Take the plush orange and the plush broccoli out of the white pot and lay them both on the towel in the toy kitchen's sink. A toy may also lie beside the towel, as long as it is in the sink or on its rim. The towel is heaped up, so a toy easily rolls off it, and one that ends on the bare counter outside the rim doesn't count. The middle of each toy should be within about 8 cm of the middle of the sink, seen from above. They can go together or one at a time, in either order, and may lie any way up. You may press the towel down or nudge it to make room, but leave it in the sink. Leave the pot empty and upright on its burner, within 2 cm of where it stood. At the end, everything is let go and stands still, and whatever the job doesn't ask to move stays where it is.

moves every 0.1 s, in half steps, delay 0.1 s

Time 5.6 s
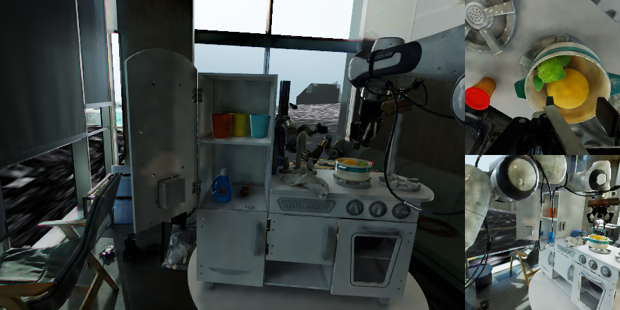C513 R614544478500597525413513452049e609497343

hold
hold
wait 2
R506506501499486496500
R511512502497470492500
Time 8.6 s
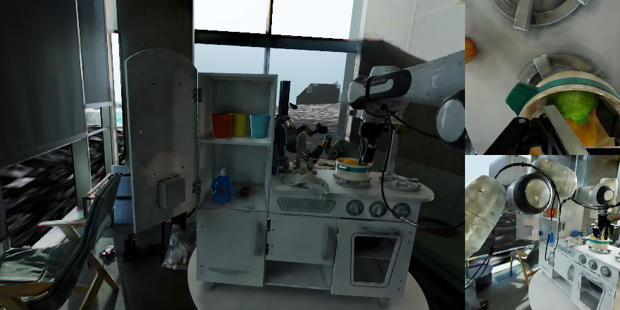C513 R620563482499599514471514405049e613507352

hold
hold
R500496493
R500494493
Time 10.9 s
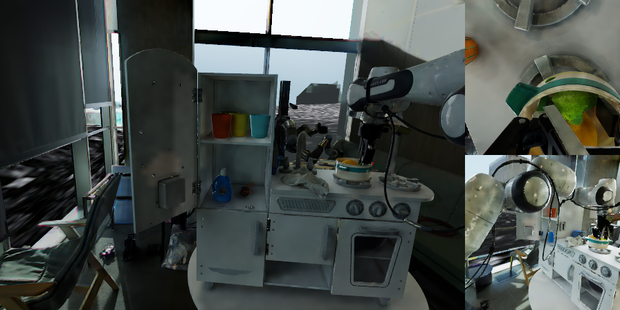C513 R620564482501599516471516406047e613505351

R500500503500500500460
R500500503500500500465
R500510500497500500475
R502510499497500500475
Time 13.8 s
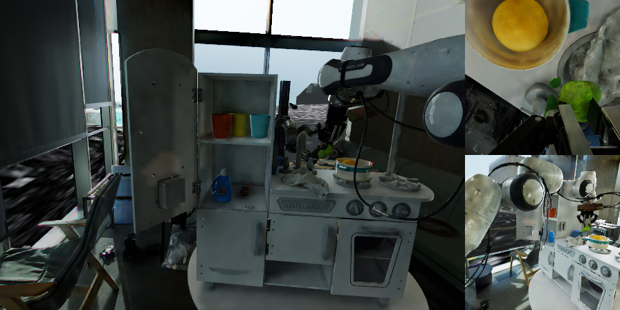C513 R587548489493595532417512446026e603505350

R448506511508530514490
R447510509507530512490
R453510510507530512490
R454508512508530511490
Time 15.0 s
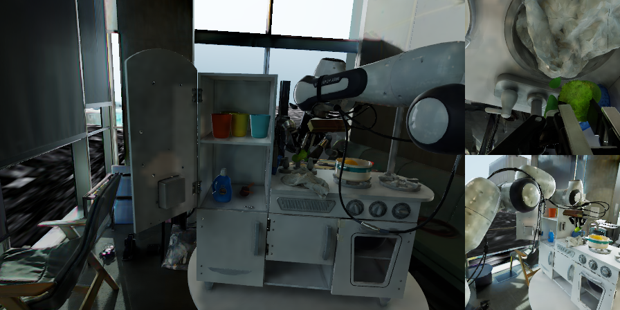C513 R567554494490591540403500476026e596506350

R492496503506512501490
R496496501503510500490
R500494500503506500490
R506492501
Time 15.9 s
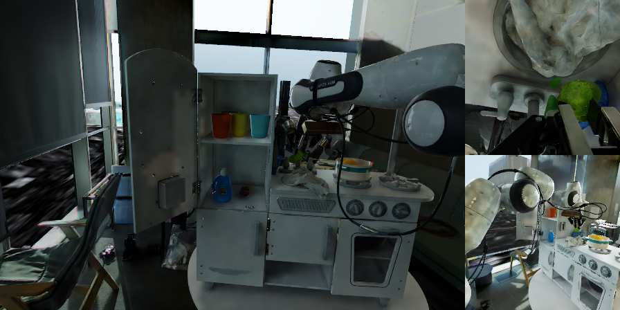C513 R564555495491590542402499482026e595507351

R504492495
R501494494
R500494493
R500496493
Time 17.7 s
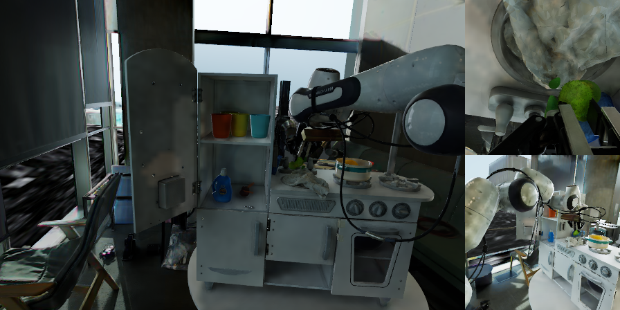C513 R564562494492591542402500482025e594506350

R493562508
R498564504
R500562503
R501558502
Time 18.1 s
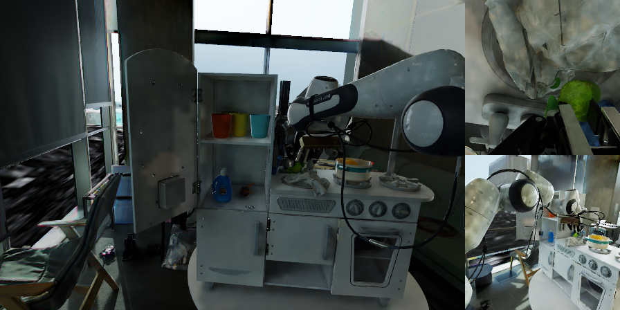C513 R563566495492590543402500482025e594507350

R500548500
R503548498494498499490
R503550498493498498490
R505554496493498498490
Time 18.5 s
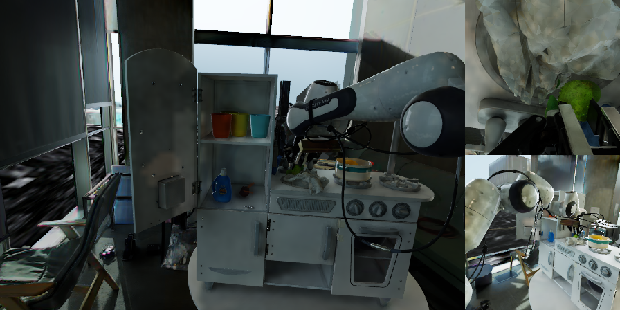C513 R563569496492589544402500482025e594507350

R506556498492498499490
R508556497492498499490
R508550497492498499490
R509546496492498499490
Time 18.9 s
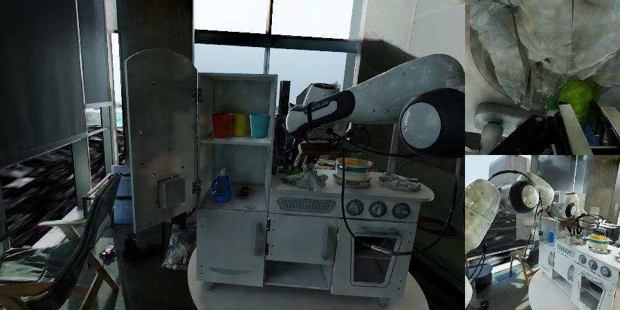C513 R562571496491589544402500481025e594508351

R510542497493498498490
R510542497493498498490
R510540497493498498490
R512540496493498498490
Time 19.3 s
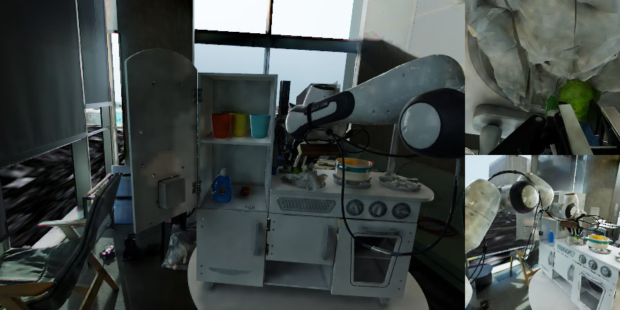C513 R562572496491589544402500481025e594508351

R512540496493498498490
R512540496493498498490
R512538496493498498490
R513538498493498498490
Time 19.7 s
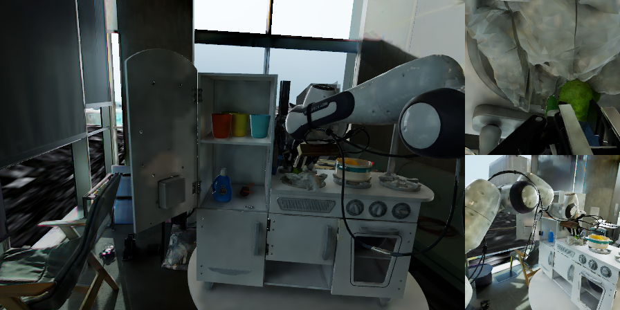C513 R562572496491589544402500481025e593508351

R513538498493498498490
R513538498493498498490
R513538498493498498490
R513538498493498498490
R513538498493498498522
R513538498493498498522
R513538498493498498522
R512534499493498498513
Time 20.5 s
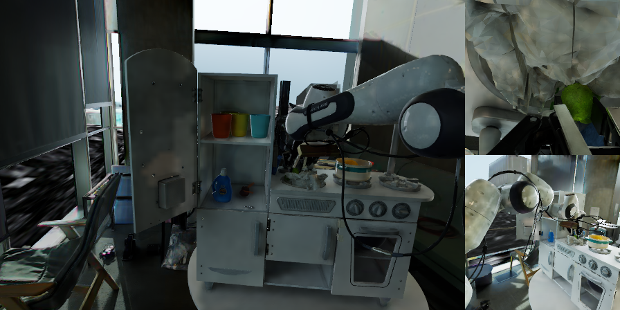C513 R562573495491590544402500481038e593508351

R512530499494498499500
R512530499494500499500
R512528499
R512528499
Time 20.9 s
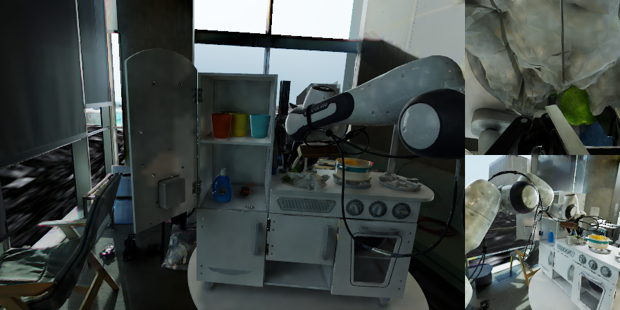C513 R562573495492590544402500481046e593508351

R512528499
R512528499
R512528499
R512528499
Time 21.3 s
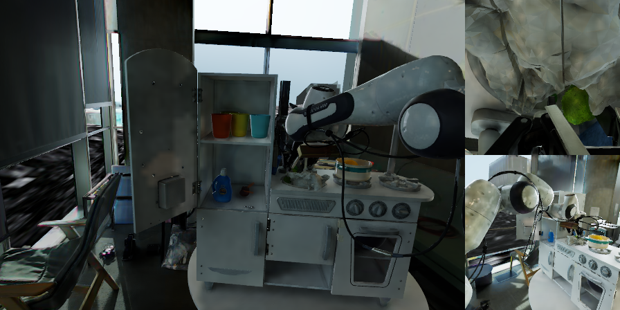C513 R562573495492590544402500481046e593508351

R512506496
R511482492
R511452487
R510422483494500499500
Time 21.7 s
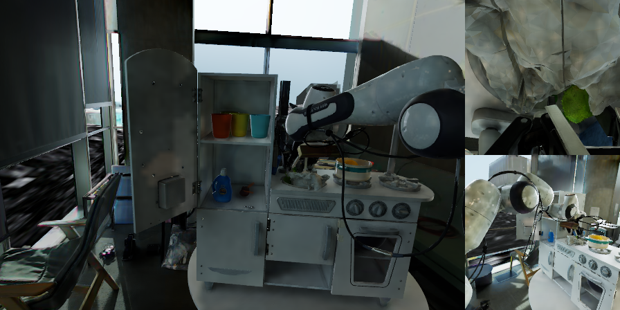C513 R562573495492590543402500481046e594508351

R508384477493490498500
R505354474493480498500
R531352472492470496528
R558360470492462496528
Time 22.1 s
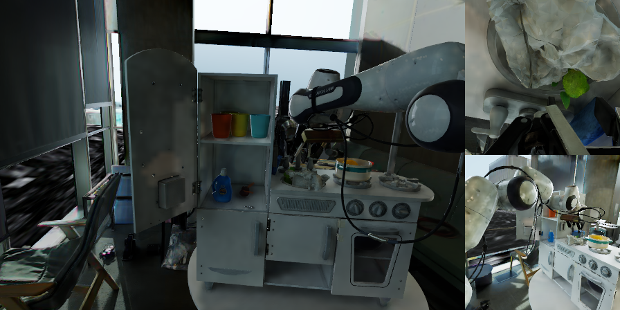C513 R564559492491591541403501477048e595505348

R579404476492462499524
R589442482493464500515
R588470485493466500506
R557486490496474501500
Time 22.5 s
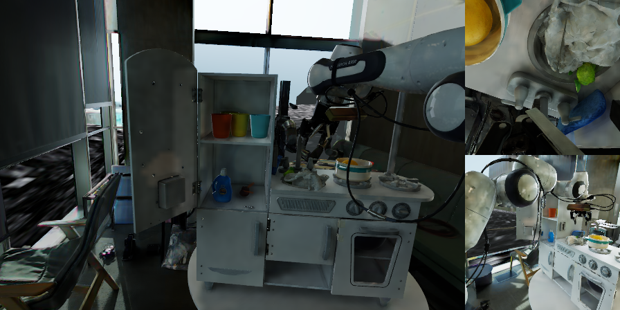C513 R577545488488592536408502462074e601502347

R553486488496474501500
R555484484496472501500
R570482481494470502500
R555480484495476504500
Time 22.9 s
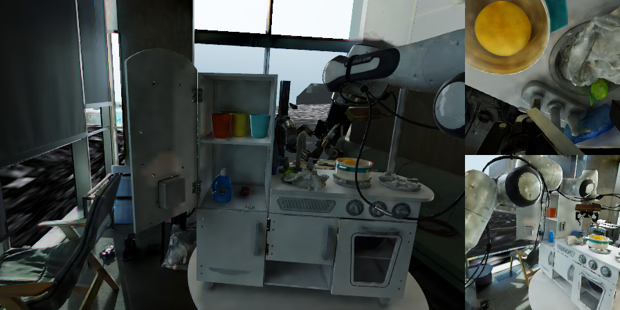C513 R588546487485594532413503452074e606501347

R561480485495476504500
R564482485497474502500
R568484485497472502500
R556484489497476502500
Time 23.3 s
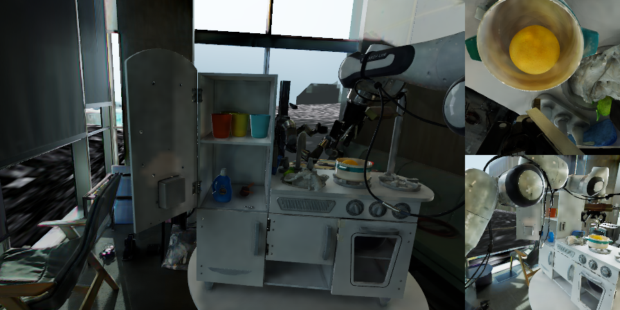C513 R599546484483594528418502443074e610501347

R548484492497478502500
R538484494498480504500
R532486499500480503500
R530488503500482503500
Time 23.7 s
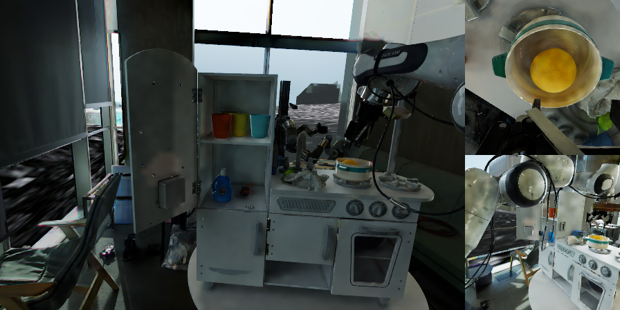C513 R609546482481595524423501436074e614501347

R524490505500484503500
R518490507501488504500
R514490509501488504500
R513488511501490504500
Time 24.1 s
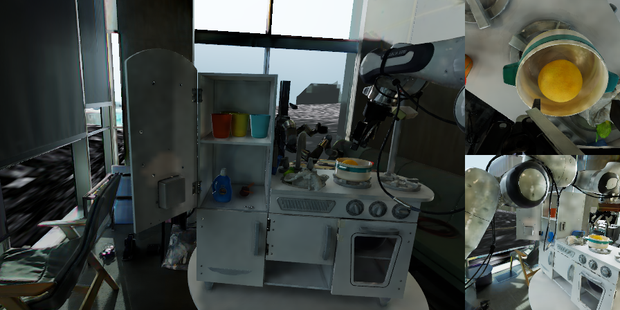C513 R613546480481595523427501432074e615501347

R514488509501490504500
R514488509501490504500
R507488510501490504500
R503488510501492504500
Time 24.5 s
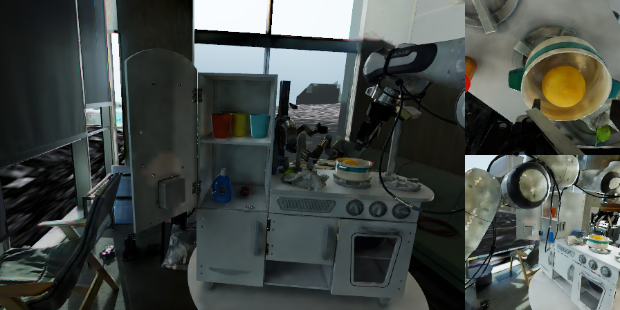C513 R616546480480596522429501430074e617502348

R497488512501494504500
R495488514501494504500
R494488512501496504500
R498486514
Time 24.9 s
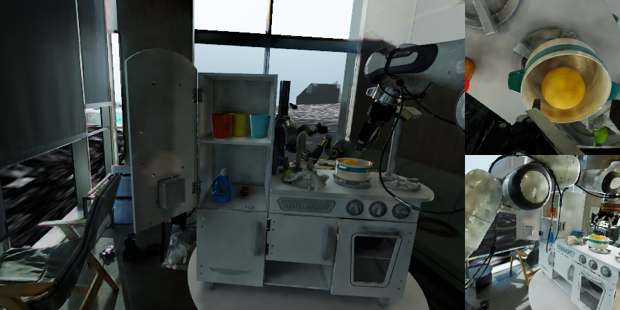C513 R616547480479596520430500429074e617503348

R499482513
R500480510
R499482506
R500488503
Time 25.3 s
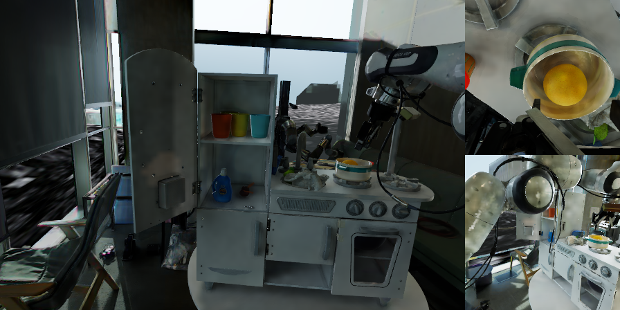C513 R616546481478595521431499428074e618505350

R500496500
hold
R499504498
hold
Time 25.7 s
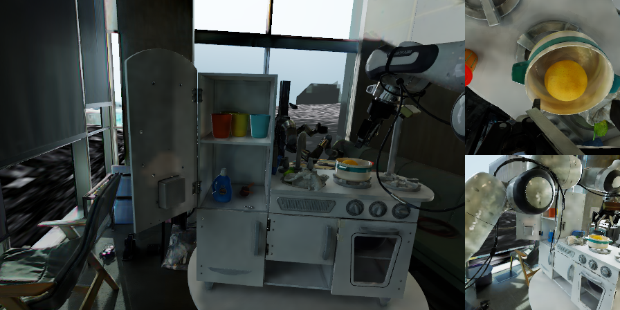C513 R616544482478595521431500428074e618505351

hold
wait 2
R494528505
R485558511
R485558513
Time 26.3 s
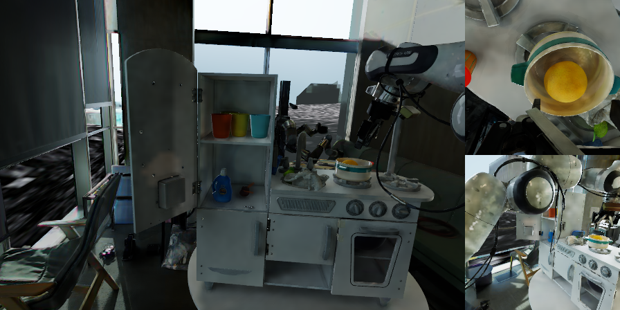C513 R616546482477595521431499428074e618505351

R483566517
R483562517
R488548514
R488542511
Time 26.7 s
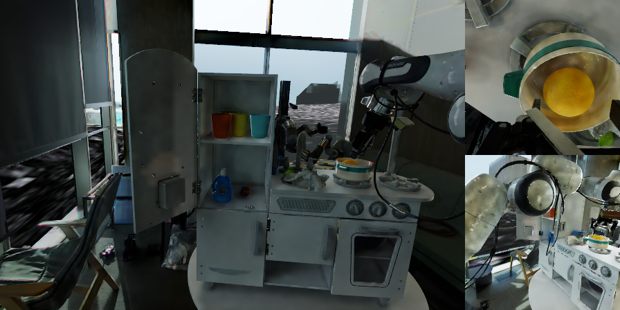C513 R613555483477595520431498428074e617506352

R490536510
R493524508
R494524509
R496522508
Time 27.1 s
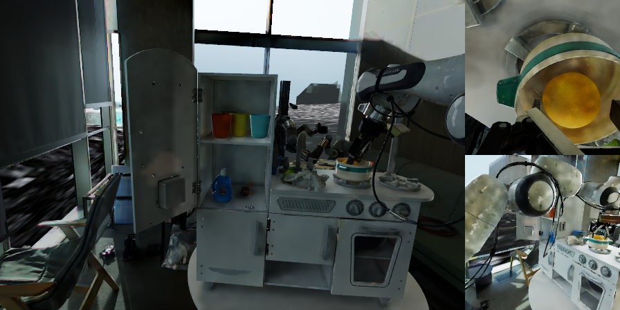C513 R612560484477595520430498428074e617507352

R496522508
R496518508
R496518508
R496518508
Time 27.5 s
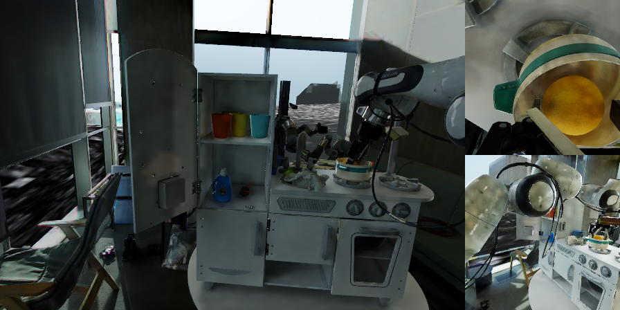C513 R612563485477595520430498428074e617507352

R494520509
R494520509
R496514508
R498510507
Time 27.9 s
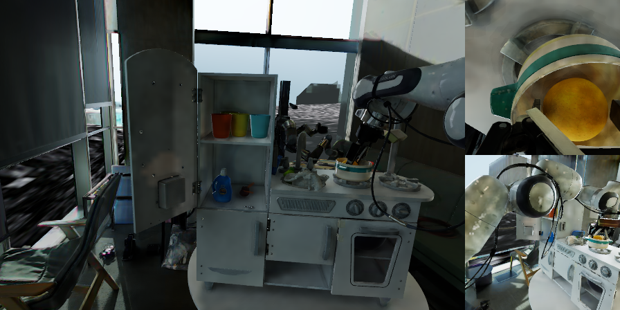C513 R611565485477595520430498428074e616507353

R499506506
R499504506
R499502506
R499502506
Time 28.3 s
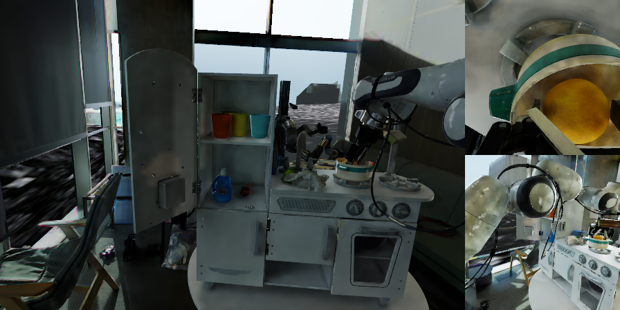C513 R611566486477595520430498428074e616507353

R500502503
hold
hold
R504498495
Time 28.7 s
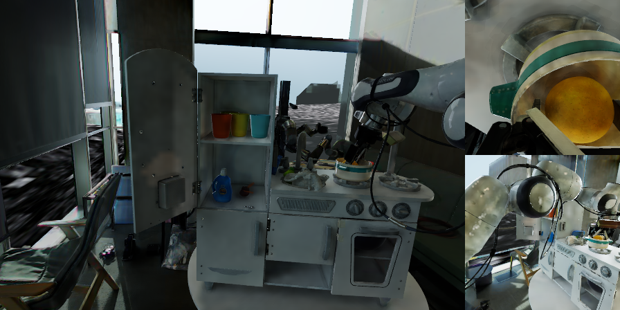C513 R610566487477595521430499428074e616507353

R504496495
R504496495
R504496495
R504498495
R504500495
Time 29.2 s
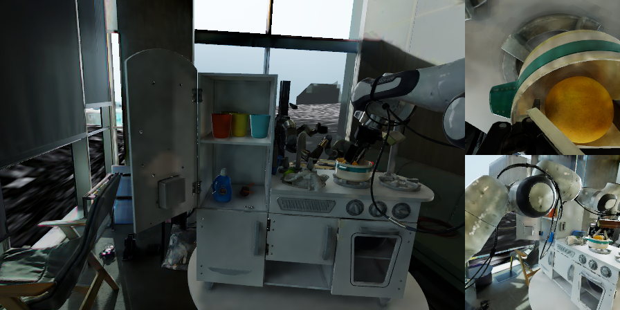C513 R610566487477595521431500428074e616507353

R502500496
hold
hold
hold
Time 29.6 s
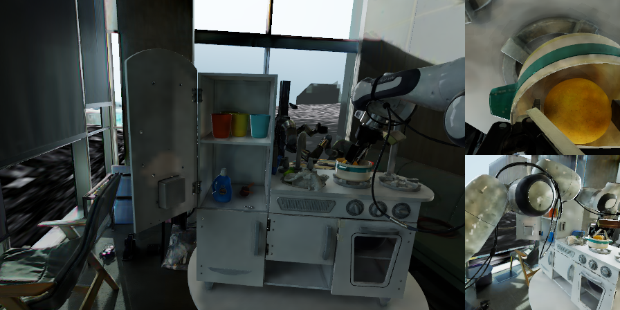C513 R611566486477595521430499428074e616507352

hold
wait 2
R501500502500500500460
R501500502500500500460
R501500502500500500460
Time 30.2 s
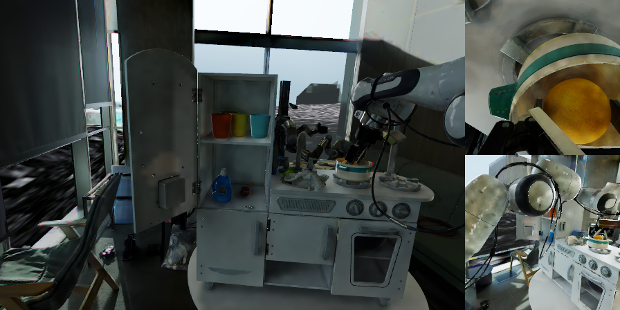C513 R611566486478595521431500428066e616506352

R501500502500500500460
R501502502500500500460
R501502502500500500460
R500502503500500500460
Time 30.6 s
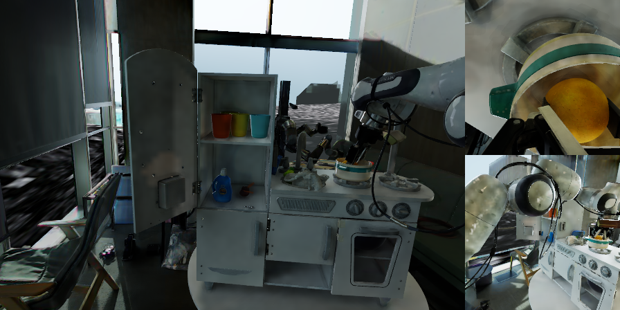C513 R611566486478595521431500428057e616506352

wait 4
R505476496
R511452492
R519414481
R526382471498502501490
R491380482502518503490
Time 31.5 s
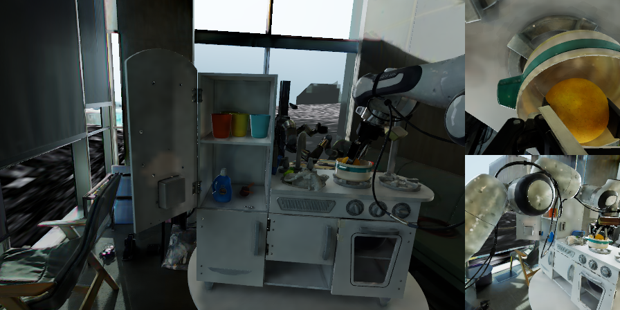C513 R612561486478595522431501428054e616506351

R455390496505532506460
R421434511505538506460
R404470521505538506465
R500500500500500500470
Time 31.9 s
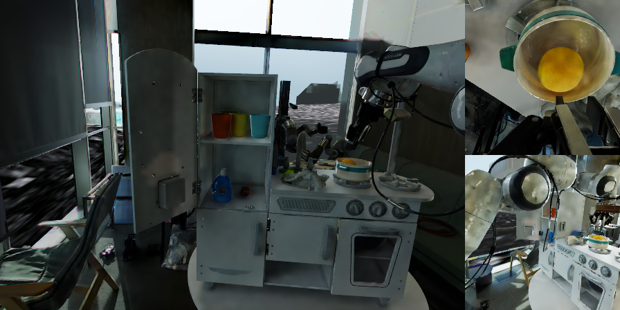C513 R607545486479594528422502437026e615503349

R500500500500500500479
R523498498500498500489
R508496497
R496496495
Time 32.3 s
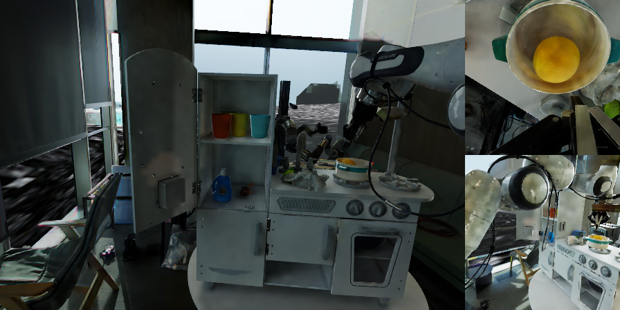C513 R605545487480593530421503439000e613503348

R495496496
R495496496
R508504491496498501540
R522514486493496500540
R534526482488494501540
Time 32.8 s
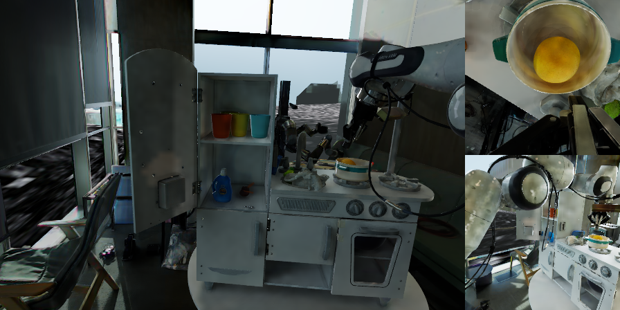C513 R605545487480594529421503438009e613503349

R546534481487494499540
R539546489487494499540
R525552497490496500540
R508558504493496500531
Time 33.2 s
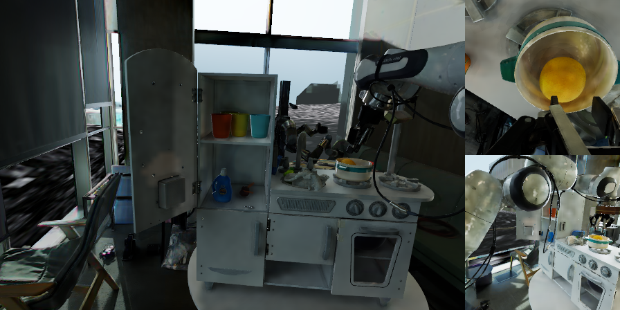C513 R611550484481595525423501437045e615503349

R496558508496498501522
R496542508498498501512
R493538510
R491534512
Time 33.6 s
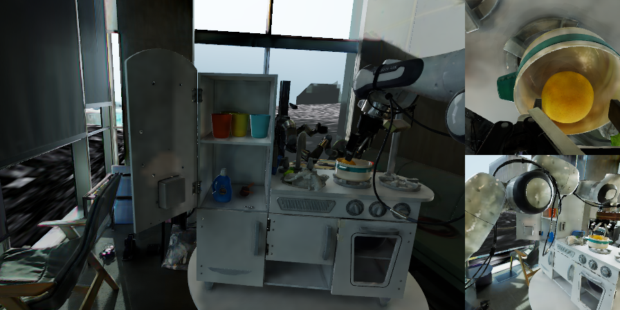C513 R611557485481596522423499436072e615505351

R491530512
R491528512
R491526512
R491524512
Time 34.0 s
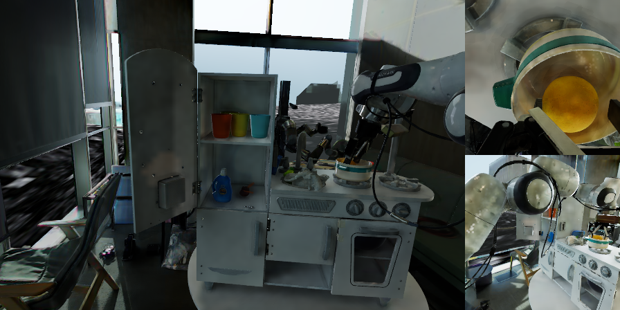C513 R611561485481596522423499436071e615506351

R490524510
R490524510
R490524510
R492520509
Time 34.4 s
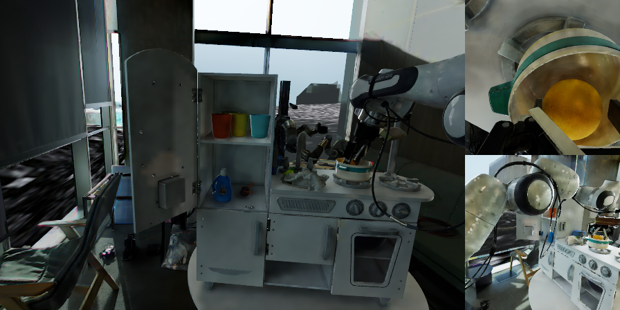C513 R610564486481596522423499436071e615506352

R493514508
R493508508
R495504506
R495504506
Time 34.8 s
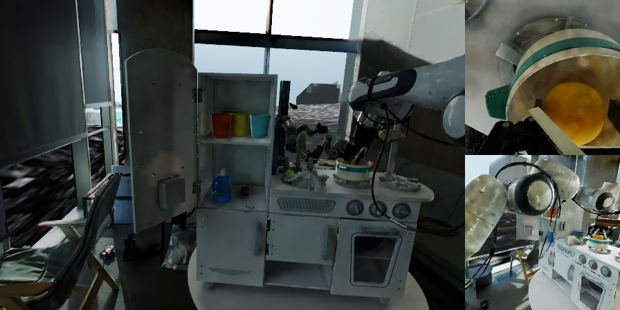C513 R610565486481596522423499436071e615506352

R495504506
R496504505
R500502503
hold
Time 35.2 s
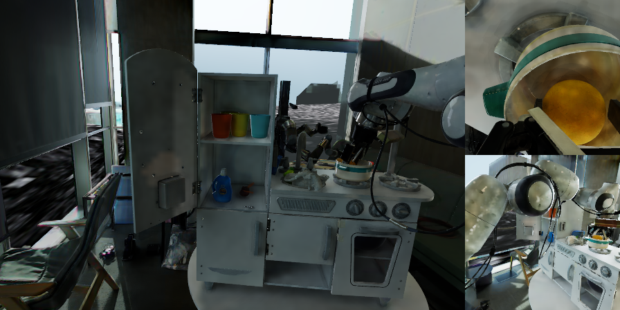C513 R609566487481596522424499436071e615507352

hold
hold
hold
hold
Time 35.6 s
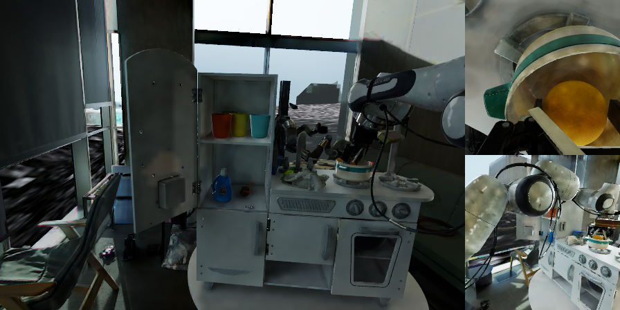C513 R609566487481596522424499436071e615507352

hold
hold
hold
R498500504500500500495
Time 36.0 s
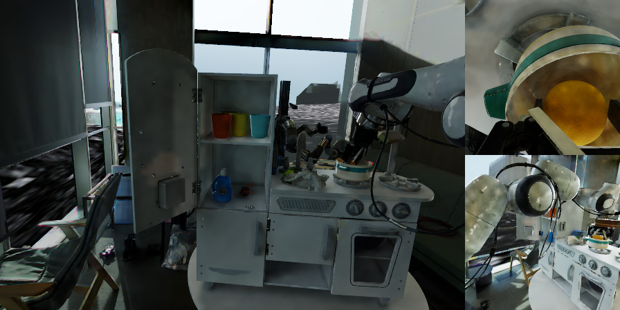C513 R609566487480595522423499436071e615507352

R499502508500500500495
R499502508500500500460
R499502508499500498460
R499502506497500500460
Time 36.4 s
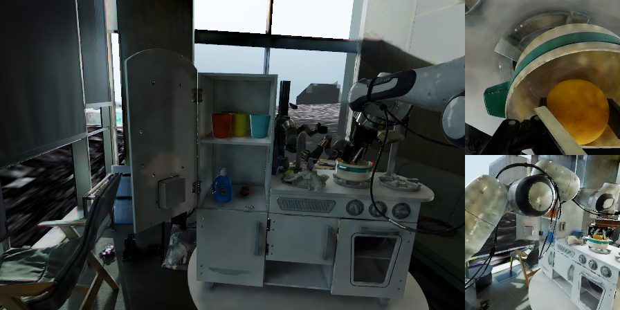C513 R609566487480595523424499436058e615507352

R501504504497500500460
R500504503497500500460
R500504500497500500460
hold
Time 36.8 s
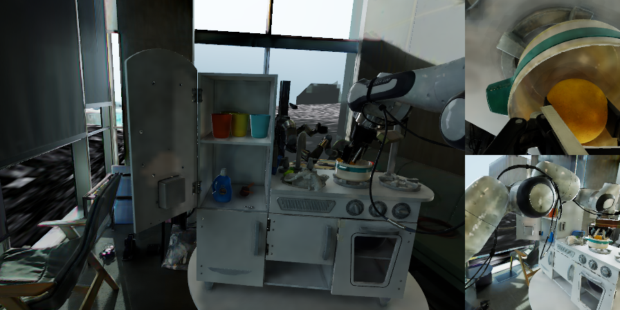C513 R609566488480595523424499435053e615508353

hold
hold
hold
hold
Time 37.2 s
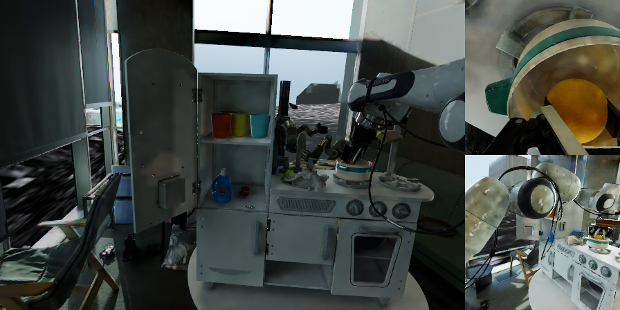C513 R609566488480595522424499435053e615508354

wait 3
R504486495
R508470491
R507470492
R506474495
